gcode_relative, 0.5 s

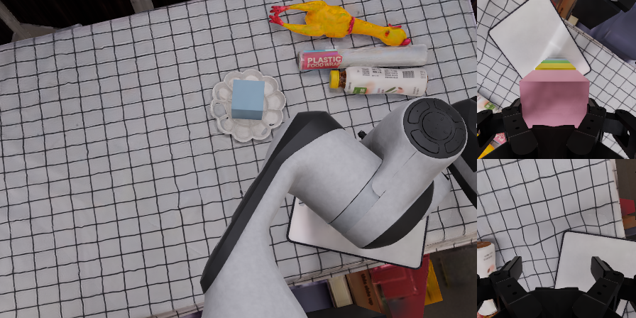R 376 -496 171, 0 0 -100, -97 25 0, 85. L 332 -251 284, 0 1 -100, -55 84 0, 65. Camera 230 -26 1096, 21 -4 -98, -19 -98 0

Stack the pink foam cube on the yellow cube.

T1 G91 G1 X0.0 Y0.0 Z0.0 A0.0 B0.0 C0.0 S84.8
T2 G91 G1 X0.2 Y0.7 Z-19.4 A0.0 B0.0 C0.0 S24.8
